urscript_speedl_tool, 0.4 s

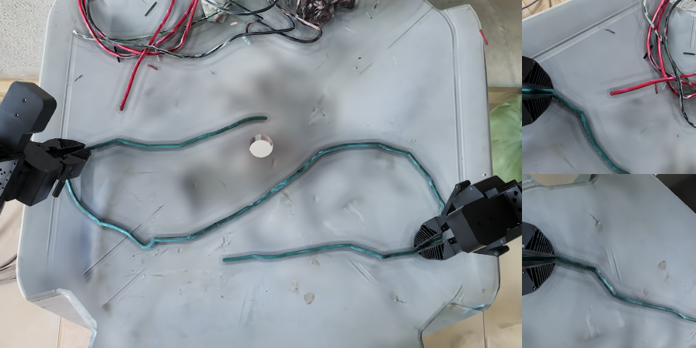R 240 848 105, -45 86 -23, -45 1 89, 5. L -262 846 236, 31 86 40, 80 0 -61, 5. Camera 867, 1 97 24, 100 -1 0

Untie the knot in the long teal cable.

speedl(in_tool([-0.019, 0.000, -0.007, 0.04, 0.01, -0.09]), a=5) # right
rq_move(255) # right
speedl(in_tool([-0.011, -0.010, -0.003, 0.05, -0.01, -0.07]), a=5) # left
rq_move(255) # left
